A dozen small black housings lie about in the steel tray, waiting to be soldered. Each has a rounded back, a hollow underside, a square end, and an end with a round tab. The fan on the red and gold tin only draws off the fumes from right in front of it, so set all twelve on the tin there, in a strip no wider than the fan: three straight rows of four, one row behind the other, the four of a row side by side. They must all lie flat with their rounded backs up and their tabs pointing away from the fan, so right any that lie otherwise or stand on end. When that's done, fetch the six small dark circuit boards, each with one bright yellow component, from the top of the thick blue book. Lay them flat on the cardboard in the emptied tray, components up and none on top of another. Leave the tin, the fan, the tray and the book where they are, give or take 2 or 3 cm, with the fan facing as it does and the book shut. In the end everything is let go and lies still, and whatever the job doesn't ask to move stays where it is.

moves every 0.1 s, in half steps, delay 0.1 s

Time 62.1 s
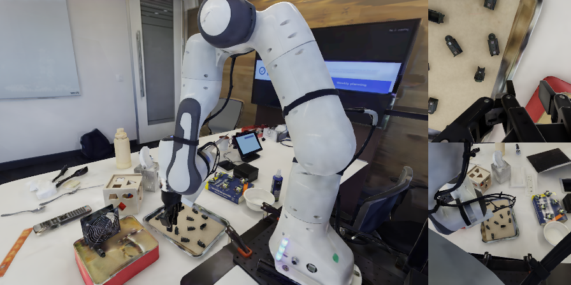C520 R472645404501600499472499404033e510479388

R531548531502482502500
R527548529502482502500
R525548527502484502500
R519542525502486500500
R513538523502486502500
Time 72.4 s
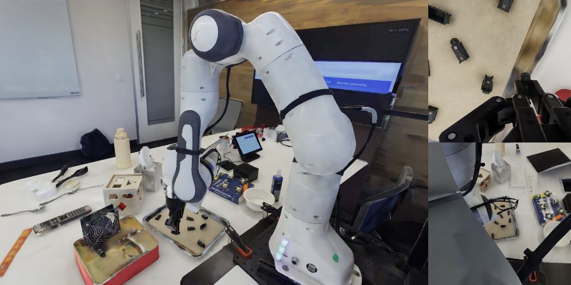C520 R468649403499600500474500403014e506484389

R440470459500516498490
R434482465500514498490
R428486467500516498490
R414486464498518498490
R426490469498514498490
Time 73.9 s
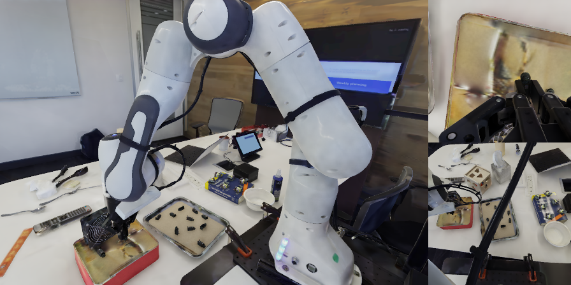C520 R429638383499600499447499415014e500484371

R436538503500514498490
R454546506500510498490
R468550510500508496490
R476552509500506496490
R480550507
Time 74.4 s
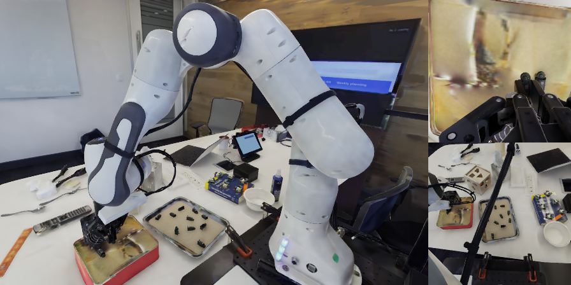C520 R422643383499600499442499419014e496489370

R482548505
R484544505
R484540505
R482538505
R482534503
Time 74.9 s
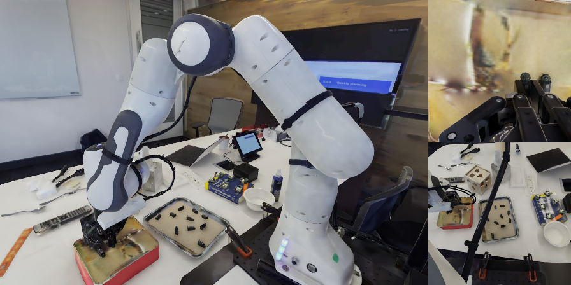C520 R422647383500600499441499419014e493493371

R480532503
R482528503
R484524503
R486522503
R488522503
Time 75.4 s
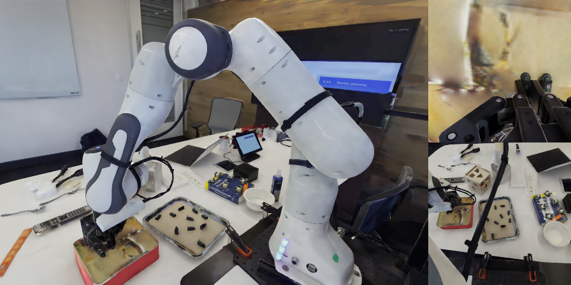C520 R420648383500600499441499419014e492495371

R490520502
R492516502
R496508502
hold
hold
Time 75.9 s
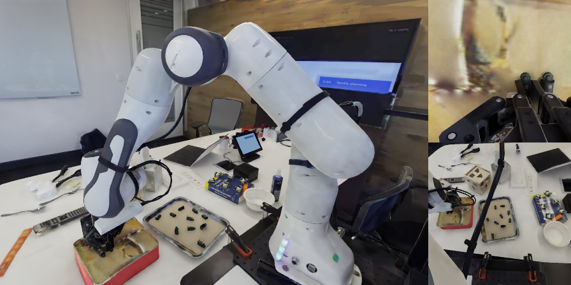C520 R419652383500600499441499419014e491497371

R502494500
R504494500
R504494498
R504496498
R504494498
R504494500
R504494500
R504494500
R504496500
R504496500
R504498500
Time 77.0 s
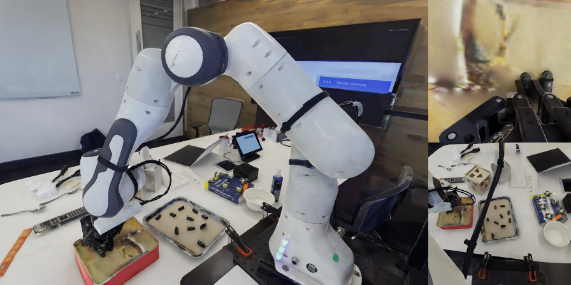C520 R419651383500600499441499419014e491497371

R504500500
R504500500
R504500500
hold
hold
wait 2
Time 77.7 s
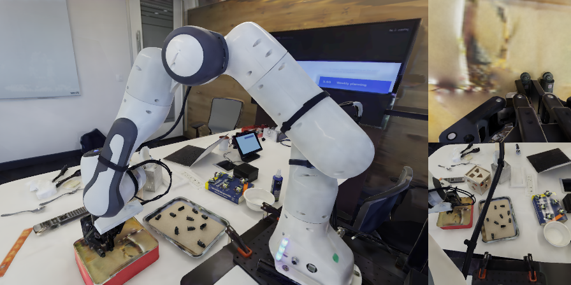C520 R419651383501600499441500419014e491497371

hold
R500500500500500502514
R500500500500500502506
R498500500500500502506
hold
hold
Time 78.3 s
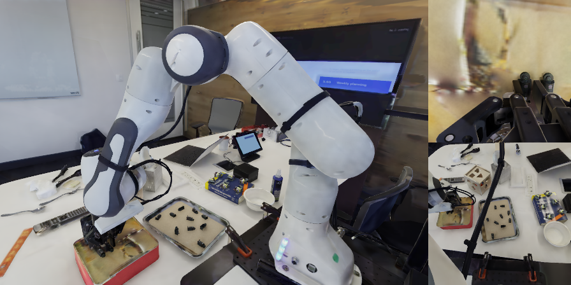C520 R420651383501600499441500419019e491497370

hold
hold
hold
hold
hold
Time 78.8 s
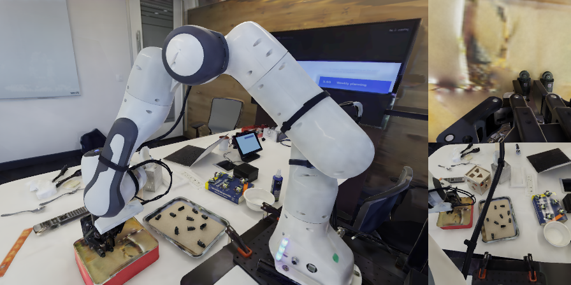C520 R419651383500600499441499419019e491496370

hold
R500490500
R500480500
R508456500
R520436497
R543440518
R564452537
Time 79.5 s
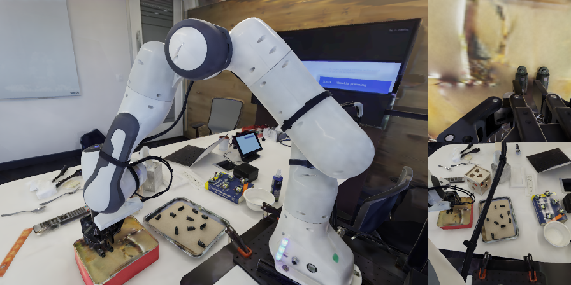C520 R419645384498600499441499420019e494493371

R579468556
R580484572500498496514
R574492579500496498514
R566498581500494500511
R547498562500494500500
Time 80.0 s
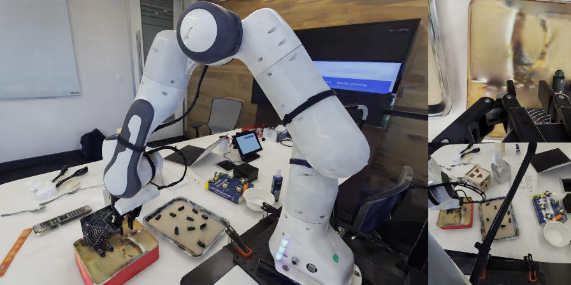C520 R433642396500600499438500421033e499486376

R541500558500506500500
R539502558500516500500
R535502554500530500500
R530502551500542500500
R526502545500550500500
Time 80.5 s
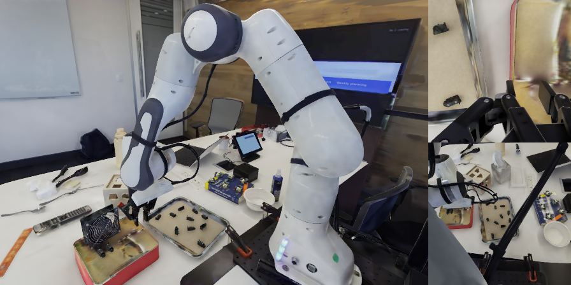C520 R441643408500600499429500430033e501486381

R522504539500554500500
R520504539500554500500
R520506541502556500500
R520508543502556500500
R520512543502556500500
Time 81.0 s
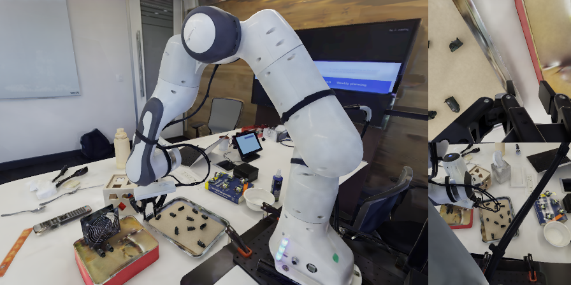C520 R446644416500600499409500459033e502486383

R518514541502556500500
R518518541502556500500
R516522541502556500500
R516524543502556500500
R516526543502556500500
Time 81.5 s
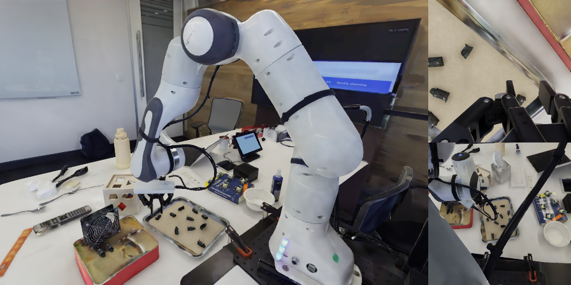C520 R451645423500600499400500495033e502486384

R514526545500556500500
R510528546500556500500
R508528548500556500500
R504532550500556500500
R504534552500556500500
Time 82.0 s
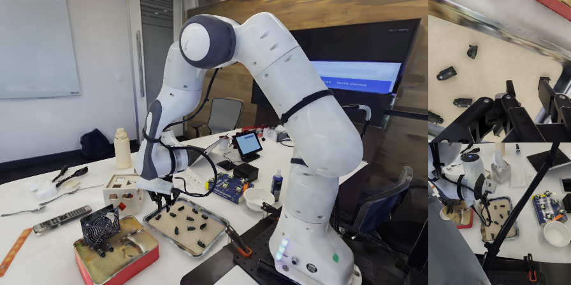C520 R456647431499600500405499531033e501488385

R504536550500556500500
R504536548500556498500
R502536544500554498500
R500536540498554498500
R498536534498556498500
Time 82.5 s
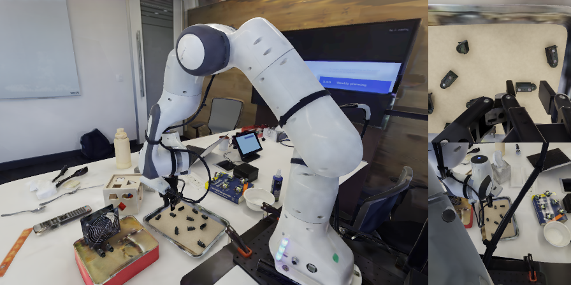C520 R460650438499600501422499563033e499492387

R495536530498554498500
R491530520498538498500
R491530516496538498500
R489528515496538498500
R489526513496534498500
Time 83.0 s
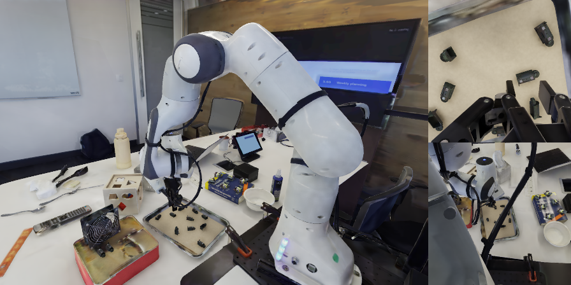C520 R462653442499600501444499583033e497495387

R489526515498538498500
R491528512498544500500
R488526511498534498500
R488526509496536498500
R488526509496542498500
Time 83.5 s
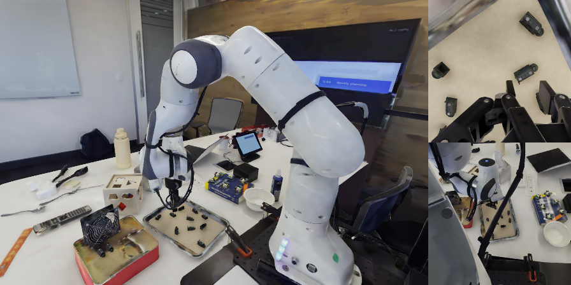C520 R463656444499600501466498594033e495498386

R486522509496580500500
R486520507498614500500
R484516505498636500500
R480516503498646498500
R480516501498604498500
